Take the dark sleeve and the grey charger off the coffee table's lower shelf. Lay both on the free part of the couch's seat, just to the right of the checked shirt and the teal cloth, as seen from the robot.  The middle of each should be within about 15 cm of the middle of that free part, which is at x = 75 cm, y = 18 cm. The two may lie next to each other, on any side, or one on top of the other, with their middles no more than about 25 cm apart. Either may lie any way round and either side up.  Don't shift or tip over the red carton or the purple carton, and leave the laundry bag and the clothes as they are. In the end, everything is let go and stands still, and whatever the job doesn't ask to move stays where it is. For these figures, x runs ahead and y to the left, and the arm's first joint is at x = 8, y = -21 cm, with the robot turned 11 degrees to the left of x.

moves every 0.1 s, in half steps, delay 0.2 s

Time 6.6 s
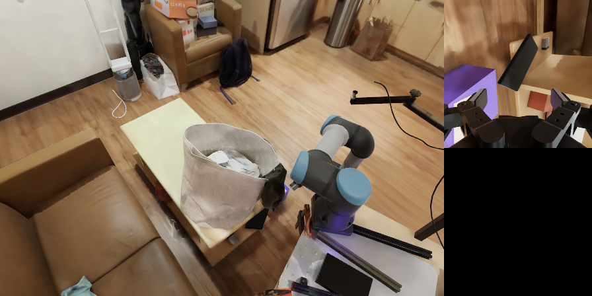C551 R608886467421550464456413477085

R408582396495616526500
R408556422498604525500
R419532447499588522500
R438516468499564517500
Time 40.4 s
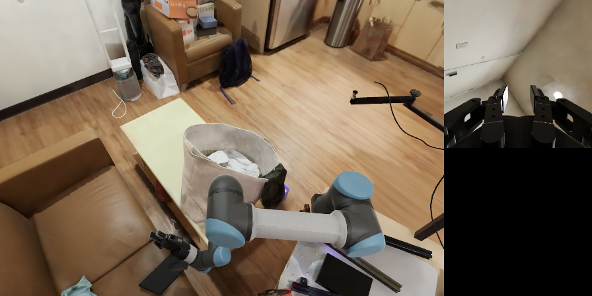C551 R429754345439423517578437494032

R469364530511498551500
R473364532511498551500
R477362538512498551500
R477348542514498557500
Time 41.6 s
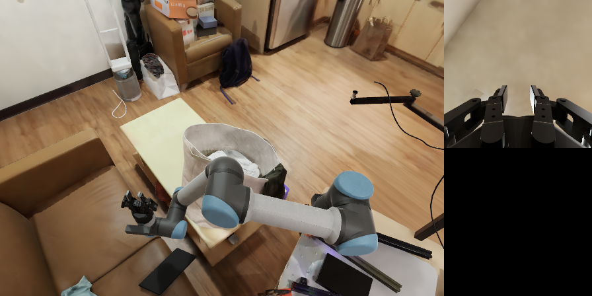C551 R420701360503400500600503491032

R510368546518500547500
R514362548520500548500
R520356548519500550500
R527342553522500554500
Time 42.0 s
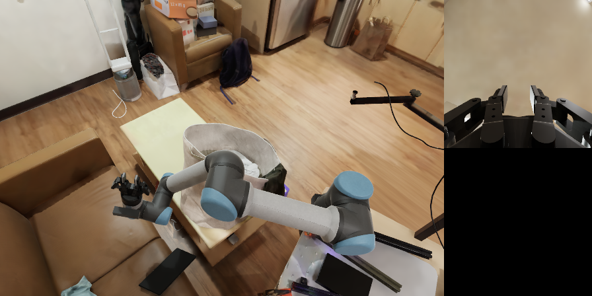C551 R420683366525403492596526493032

R536330557525500557500
R531364544519500546500
R537362545521500546500
R543358545522500545500
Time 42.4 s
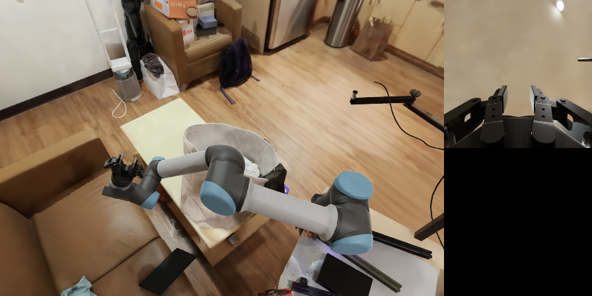C551 R422666373544412484589545496032

R553346549523500547500
R544378539519500537500
R534412526515500526500
R522446514508500517500
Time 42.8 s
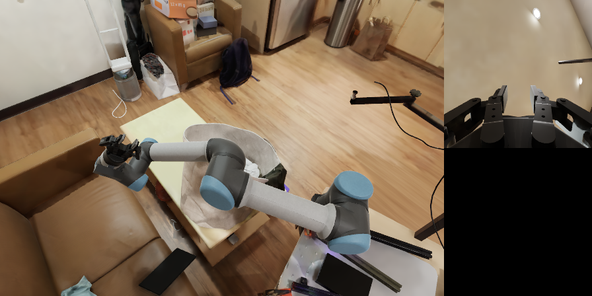C551 R427650378560423477579561500032

R512470507505500509500
R507482503
R504490502
R504494502
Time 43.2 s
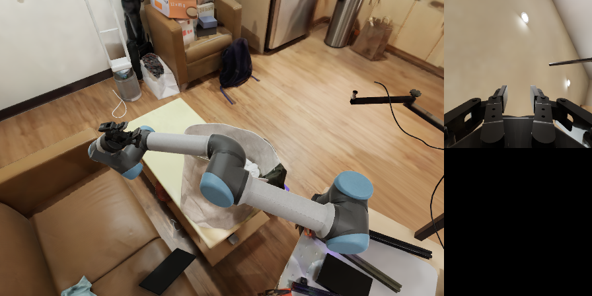C551 R430642381566429474574567503032

hold
hold
hold
hold
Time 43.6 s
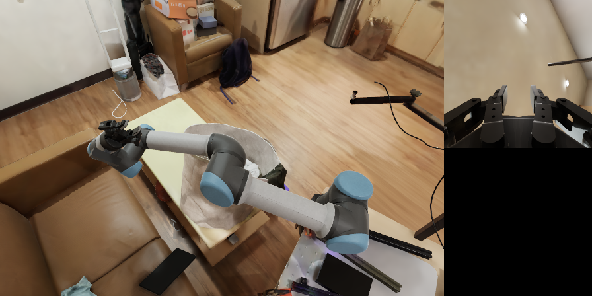C551 R430641381566430474573568504032

hold
hold
R498504499
R498504499
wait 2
R506488507501502503500
R531450529507506514500
R572392560515512531500
R626324590526520551500
R616342579523518547500
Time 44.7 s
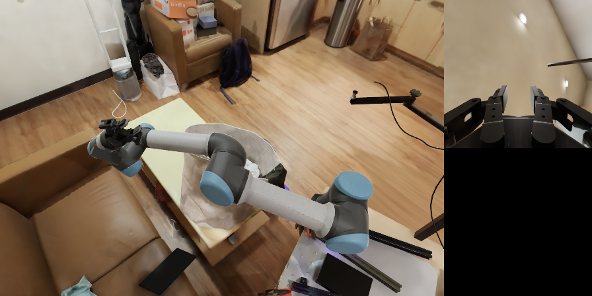C551 R432639382567431473572569503032

R669300594534524561500
R634346568527518547500
R695308573541526562500
R657352551533520549500
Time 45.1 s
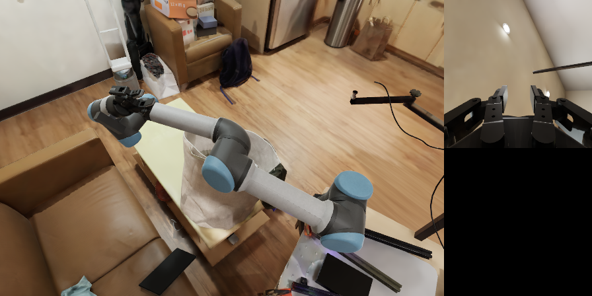C551 R446619392577449461558582506032

R724314548548530565500
R681358531539524550500
R748332517556534566500
R696374506545528551500
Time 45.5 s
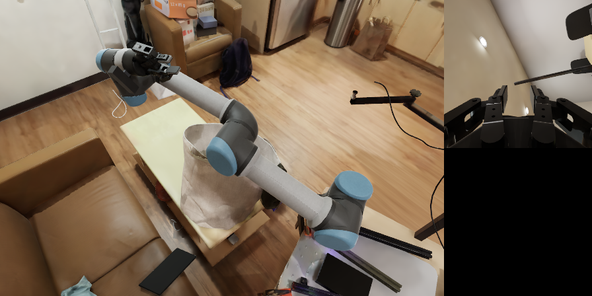C551 R466599400581474447539591514032

R758360480563538565500
R700396477550530550500
R753394445567540562500
R695424448553532548500
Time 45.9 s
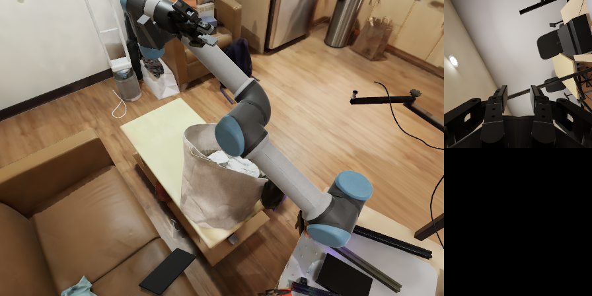C551 R493582402576505435519594530032

R737432414571542557500
R681454427555532544500
R709468393571542551500
R717488364585548555500
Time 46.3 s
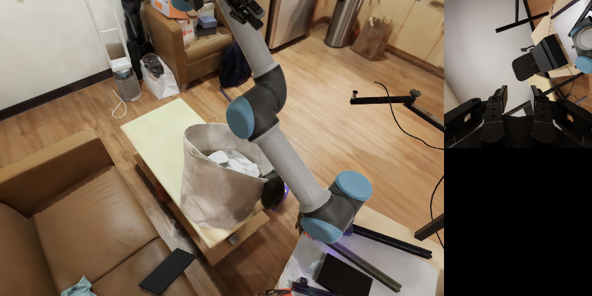C551 R519571396561538430505586550032

R672498383570540544500
R666518366578546545500
R646538361579546544500
R628552362580546542500
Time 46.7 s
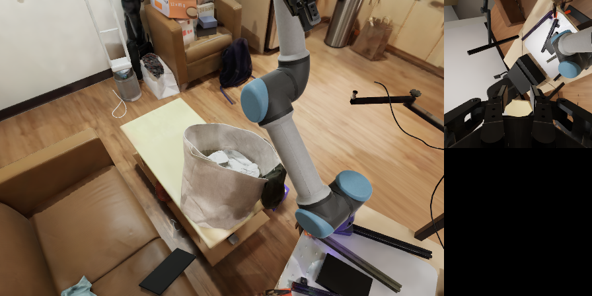C551 R543567383538568437499568573032

R603556375572542536500
R573550403556532527500
R544538434538522517500
R523524462522512510500
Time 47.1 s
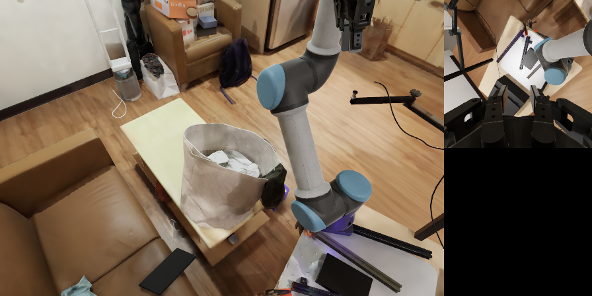C551 R559572367514589457505542590032

R511514479513506506500
R507508490507504503500
R502506495
R502504496
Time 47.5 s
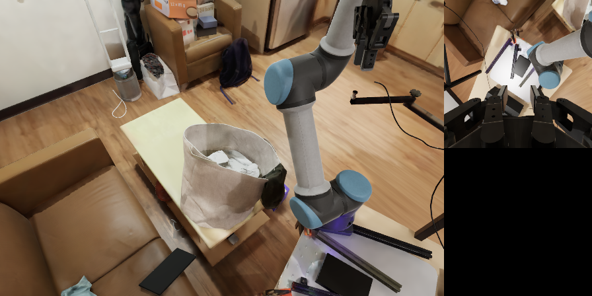C551 R563575361507594468509532594032

hold
hold
hold
hold
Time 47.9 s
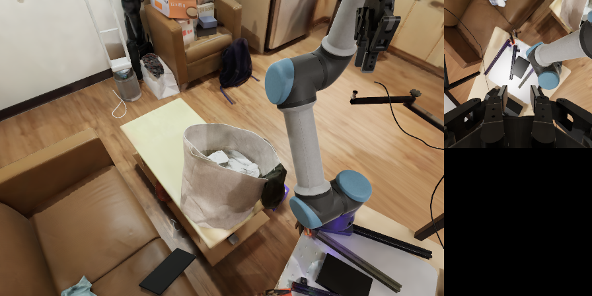C551 R564576361506595469510530595032

R503500497
R515502487504504500500
R531504470509510500500
R548510445515518500500
R560520417522526499500
R565536387530532496500
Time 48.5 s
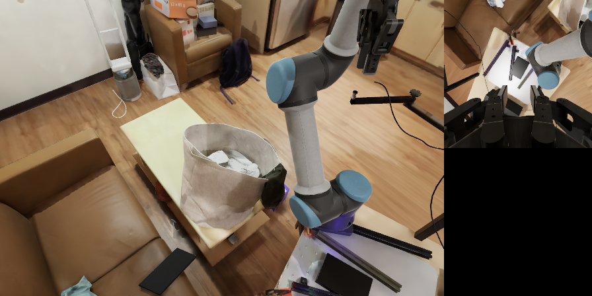C551 R565576359505596471512528595032

R556556358537540495500
R538580335542546488500
R512608319547554483500
R475640314549560478500
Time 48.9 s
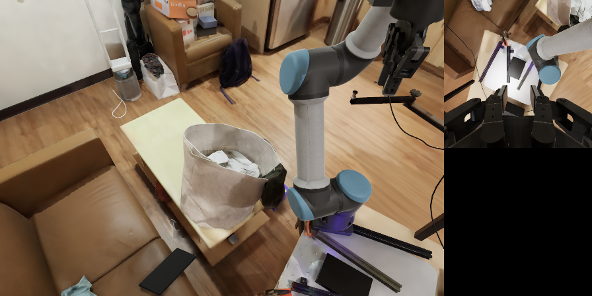C551 R573580347503598482524517596032

R435672321548564471500
R434642366536550477500
R404664386534552471500
R378688409532556466500
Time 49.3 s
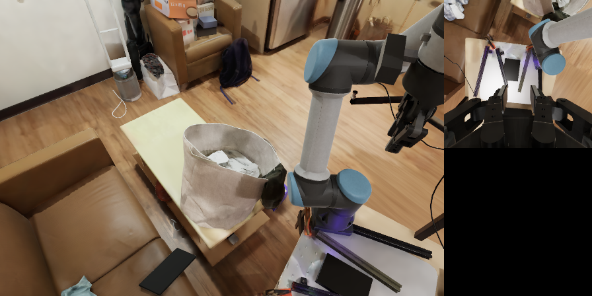C551 R572595325508600502547495588032

R351720432533564460500
R377682457523552467500
R364700486521556461500
R361714518518560460500
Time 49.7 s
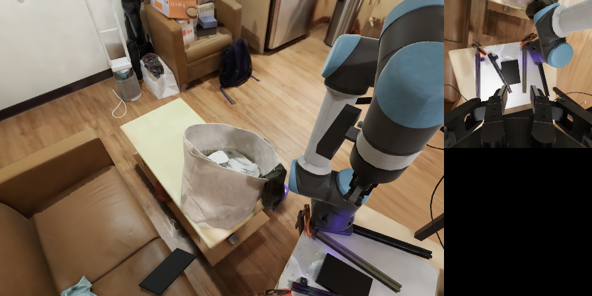C551 R559616312523597513564475573032

R392670522513548466500
R388688547512552464500
R395696570510554463500
R401710592507558459500
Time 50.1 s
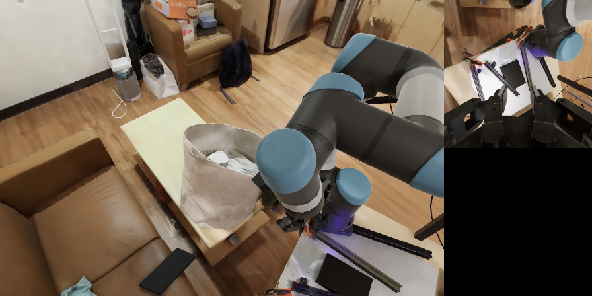C551 R544638312539591514573460556032

R412710606505558459500
R431698612502556461500
R451672605499550467500
R469638589499542473500
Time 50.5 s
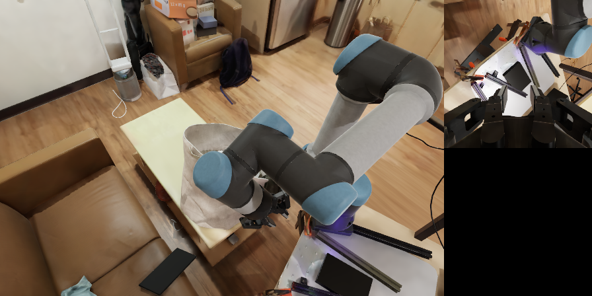C551 R531664322557582506576445534032

R482600566497530481500
R490562542497520488500
R496534524498510495500
R497516512497506497500
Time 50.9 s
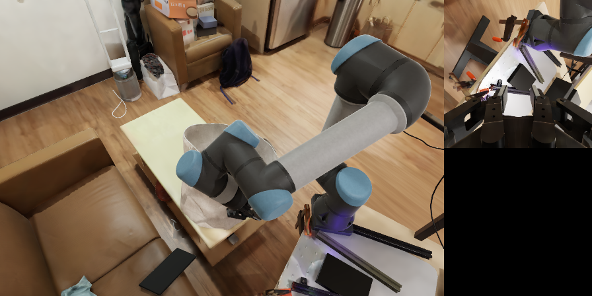C551 R526682333567574495574435520032

R498508504
hold
hold
hold
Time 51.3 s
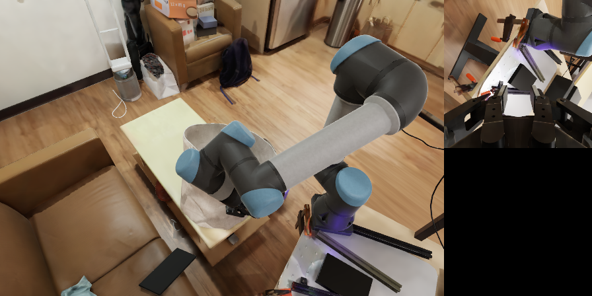C551 R526686336568573492573434518032

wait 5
R496504498
R484518491
R467542481500502500500
R445572467500506500500
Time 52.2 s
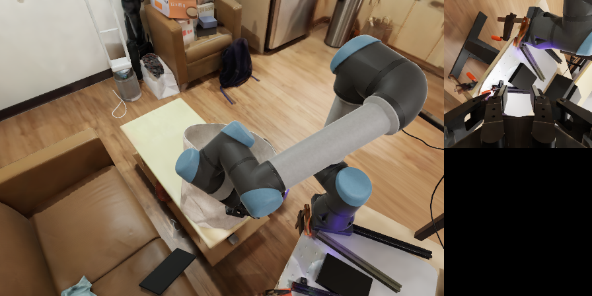C551 R526686335568573491573434518032

R424606454499508502500
R406642441499510502500
R392676433497514501500
R385712428497516501500
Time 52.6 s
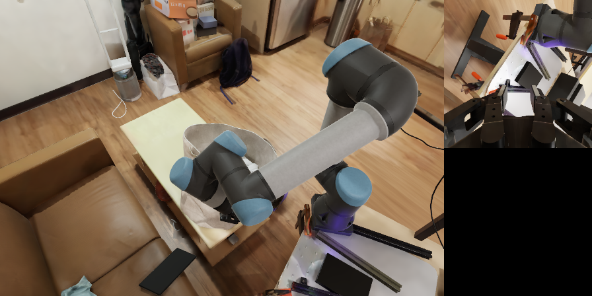C551 R520694332568572490573434517032

R409672443497512501500
R411696443497514501500
R416724443497514501500
R418768442496518500500
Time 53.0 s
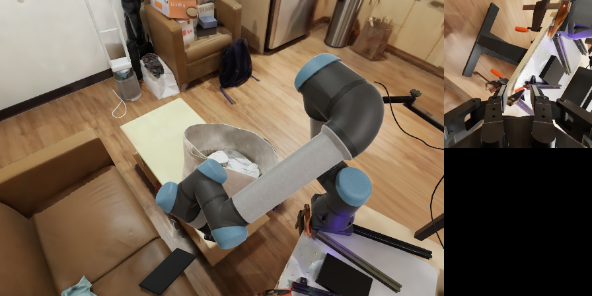C551 R508716324568572485574434514032

R439720456496514500500
R450746460496516500500
R464770467496516500500
R476716476498514499500
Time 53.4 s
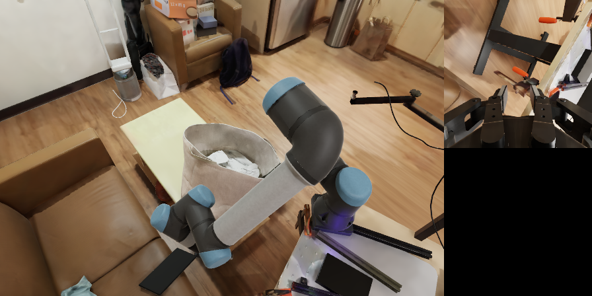C551 R499744318567572480574434510032

R489748480496516498500
R508770486496516498500
R510718491496514498500
R531744498496514498500
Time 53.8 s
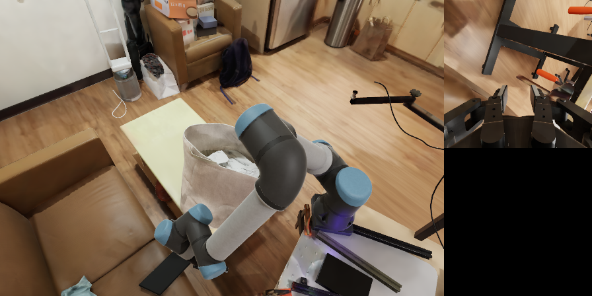C551 R496773315566571475574434506032

R551758507496516498500
R547706508498512499500
R565722516496514498500
R586726523496516498500
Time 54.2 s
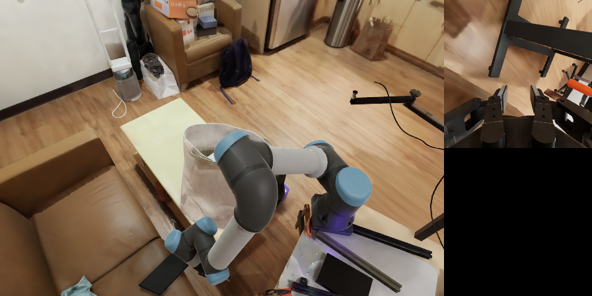C551 R500803314565570470574433503032

R608738532496516498500
R591688527496514500500
R602680532496512498500
R609668535496512498500
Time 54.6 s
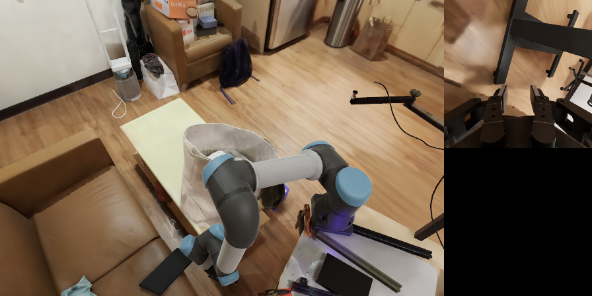C551 R509830317563569466574432499032

R618662539496512498500
R620650540496512498500
R612630538496510498500
R596602531498510499500
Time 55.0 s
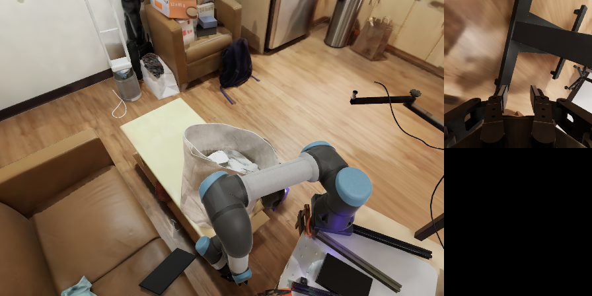C551 R523851321562568461573432497032

R570574524498506499500
R546546516
R525526509
R509514504
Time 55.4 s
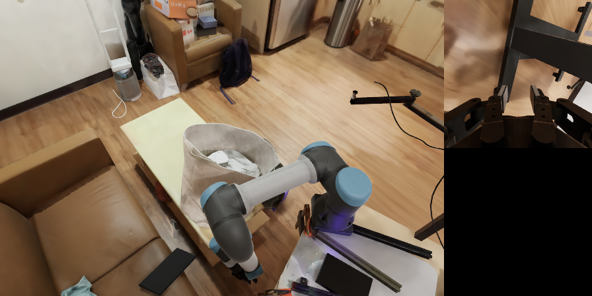C551 R535864325561567458572431495032

R502508501
R498504499
R496502498
hold
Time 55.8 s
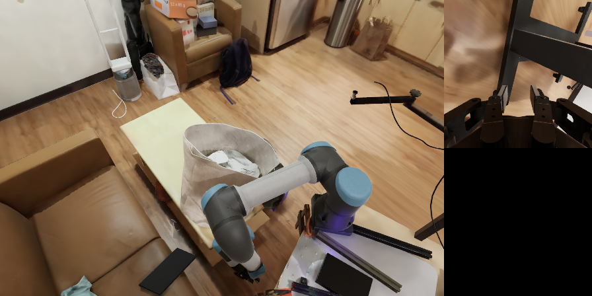C551 R538866326561567458572431495032

hold
R498506504501498503500
R502522516505494509500
R503546534510484517500
R501576557516474529500
R497602582522462540500
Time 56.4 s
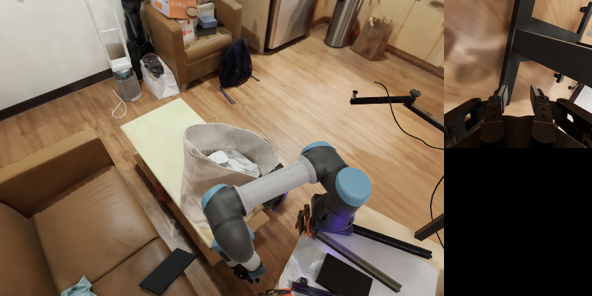C551 R537867326561568458573431494032

R489622604528452550500
R480636625534444557500
R466638642540438563500
R454632655545434568500
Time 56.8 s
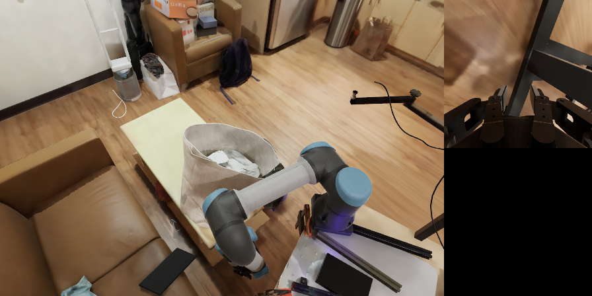C551 R537879335554580472583444500032

R440618661550434570500
R430596664554436572500
R425572661554438570500
R425548655555444568500
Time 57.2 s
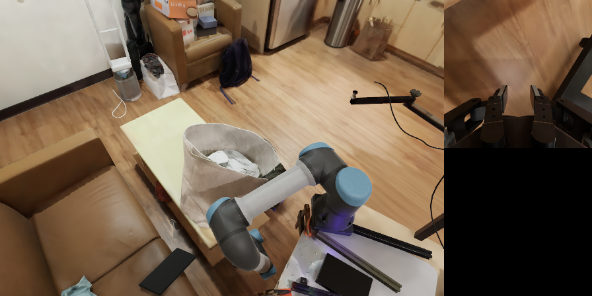C551 R532895353533594500593467516032

R428524643553450563500
R437504629552456556500
R445490611546464549500
R456482590538472538500
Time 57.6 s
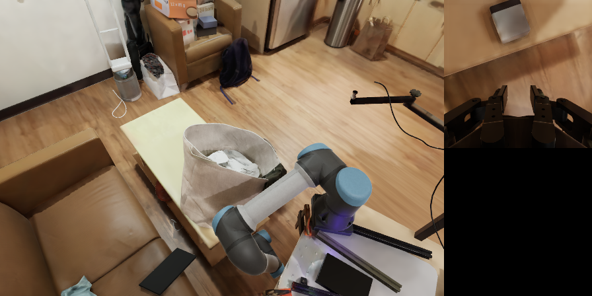C551 R523903372502597526594489533032

R469482565529480528500
R480486539518488519500
R490490524510492511500
R495494511507496505500
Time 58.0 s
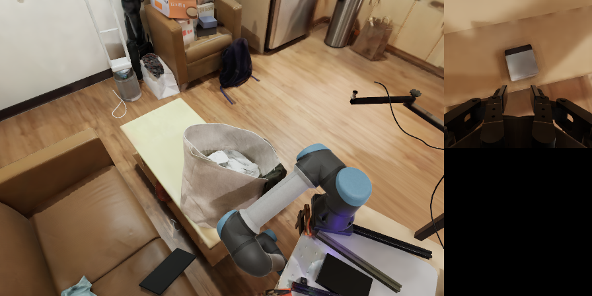C551 R518902384482590540590498544032

R498496505
hold
hold
hold
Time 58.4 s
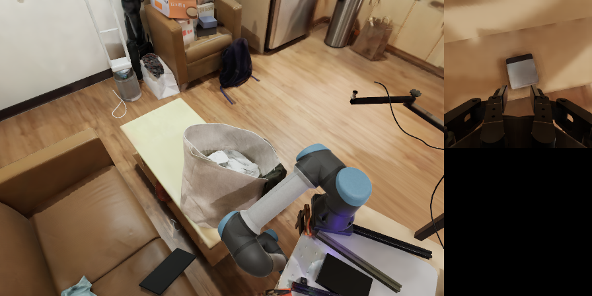C551 R517901386478588543589500546032

hold
hold
R497504512505502502540
R495506522513504506540
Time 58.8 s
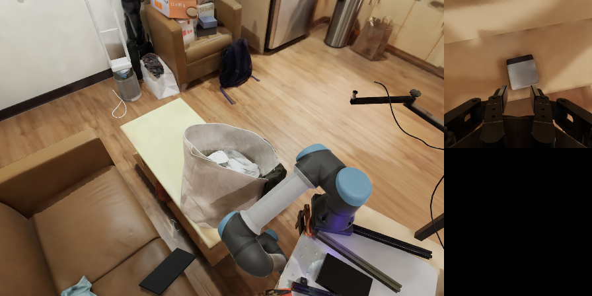C551 R516901386478587543589500546032

R490510533519506511540
R491510531519506511540
R492516529514506508540
R491522525510504507527
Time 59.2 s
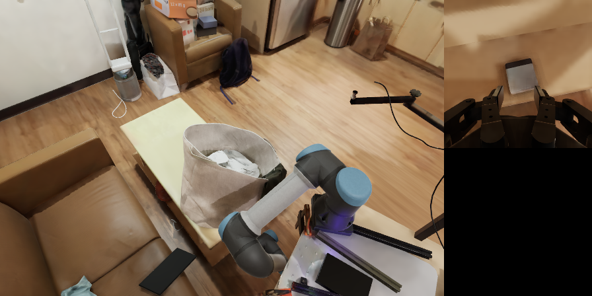C551 R516901388477585548589499545050

R492526523505502502513
R491528520504502502513
R492528518502502501506
R493526516
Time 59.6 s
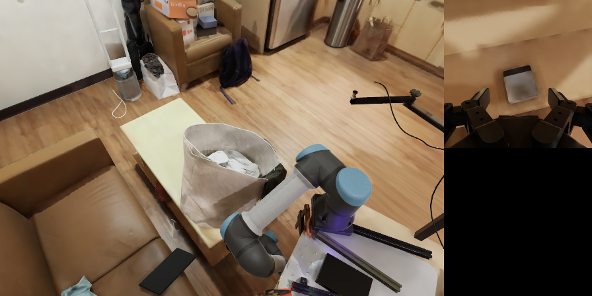C551 R515903391475582552590500544081

R495522515
R496520514
R496518514
R497518512
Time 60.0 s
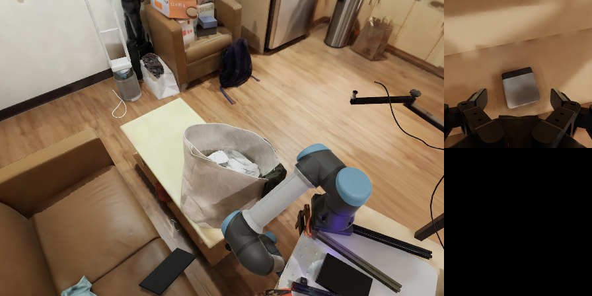C551 R514906393475581553590500543085

R497518512
R498516510
R496514509
R497514507
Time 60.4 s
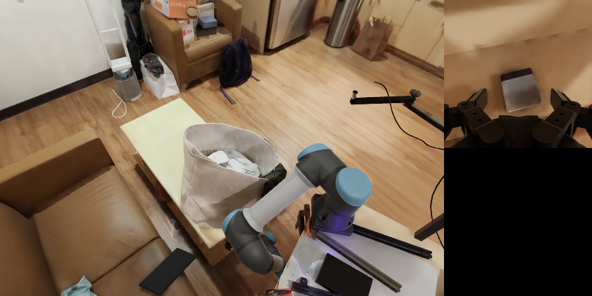C551 R513908394475581553590500543085

R497512507
R499512508
R499510508
R499510506
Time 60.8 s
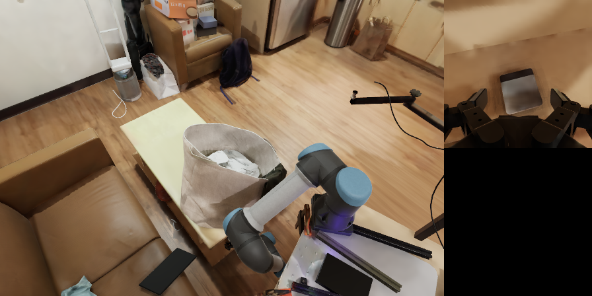C551 R513910395475581553590500543085

R499508506
R499508506
R499508506
R499508506
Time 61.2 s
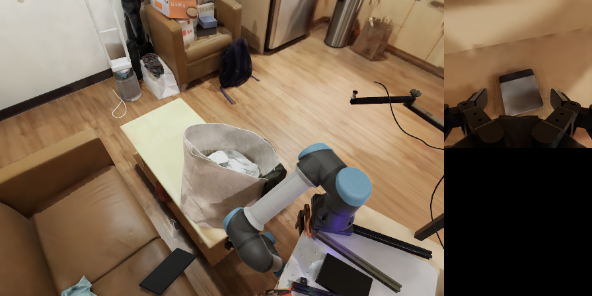C551 R513911395475581553590500543085

R498508505
R498508505
R498508505
R499508506
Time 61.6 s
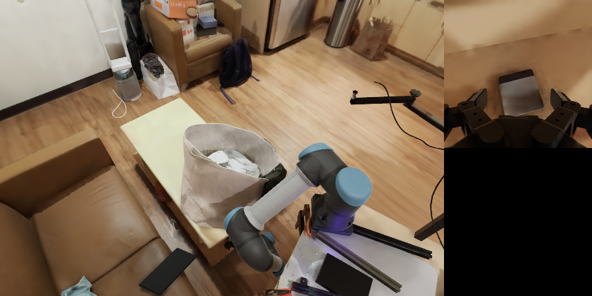C551 R513912396475581553590500543085

R500506504
R500506504
R501504503
hold
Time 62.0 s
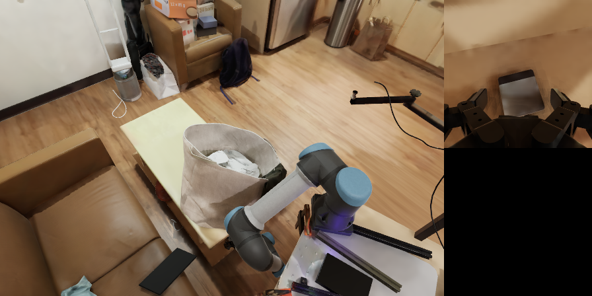C551 R512913396475581553590500543085

hold
hold
R499502502500500500460
R499500502500500500460
R500500500500500500460
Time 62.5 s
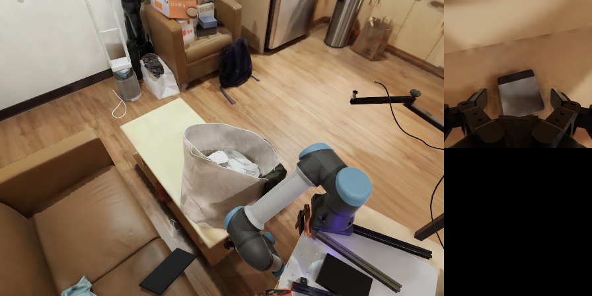C551 R512913396475581553590500543085

hold
R500500500500500500460
R500500500500500500460
R500500500500500500460
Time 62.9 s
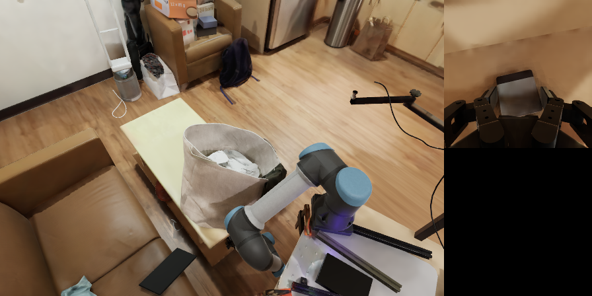C551 R512913397475581553590500543058

R500500500500500500460
R500500500500500500460
hold
hold
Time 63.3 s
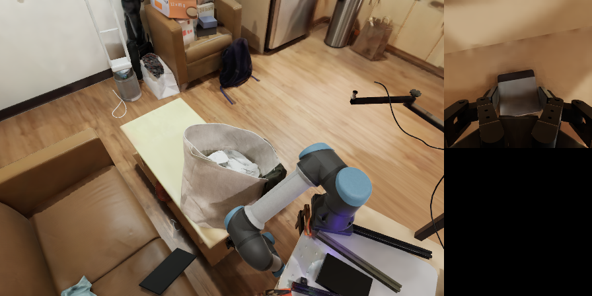C551 R512913397475581553590500543054

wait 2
R500488500
R500476500
R508460482
R514446463
R519452452489512500490
R523460449478524499490
R518472460478522499490
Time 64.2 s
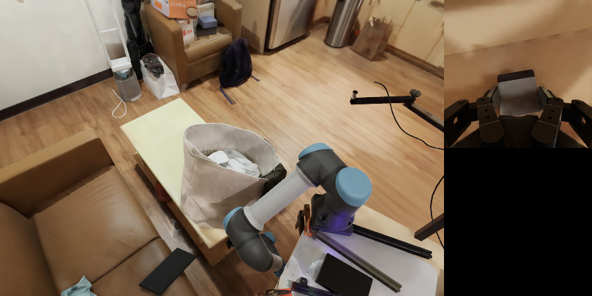C551 R514910395476581553590499543054

R519480462476528500490
R519484462475530502490
R518486464477530503490
R521486463476534505490
